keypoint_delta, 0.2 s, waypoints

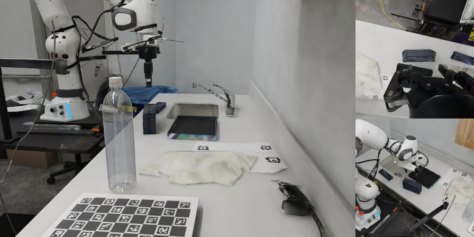R -122 201 1192, 0 100 3, -7 -3 100, 88. Camera 387, 0 28 96, 100 1 0

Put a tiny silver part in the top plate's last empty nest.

R500497495499498489499503498
